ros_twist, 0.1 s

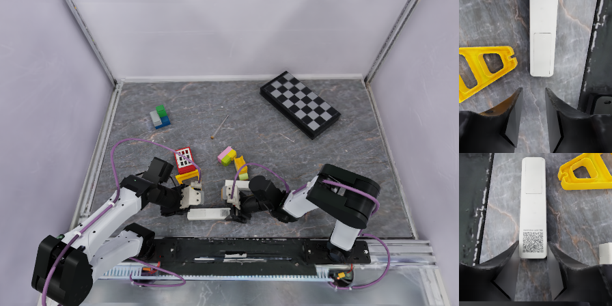R 126 46 20, -3 89 -46, 100 3 -1, 36. L 131 192 56, 4 -53 -85, -100 -3 -3, 30. Camera -161 7 953, 49 3 -87, 1 -100 -3

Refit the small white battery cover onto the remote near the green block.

right_twist: {linear: {x: 0.005, y: 0.000, z: 0.000}, angular: {x: 0.00, y: 0.00, z: 0.00}}
right_gripper: {position: 0.025}
left_twist: {linear: {x: -0.006, y: 0.007, z: 0.023}, angular: {x: -0.05, y: 0.03, z: -0.03}}
left_gripper: {position: 0.030}
